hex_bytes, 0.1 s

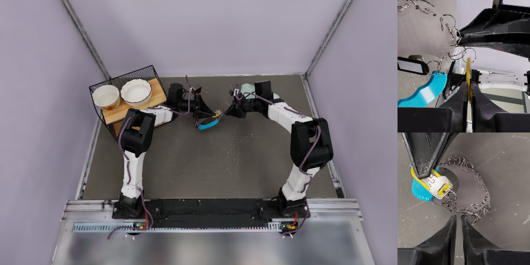R 109 831 573, -87 43 25, 28 1 96, 9. L 38 821 558, 99 16 1, 16 -99 2, 4. Camera 960, -3 87 49, 100 3 0

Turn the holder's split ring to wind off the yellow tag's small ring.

800800800800800800E8F800800800800800800FFB
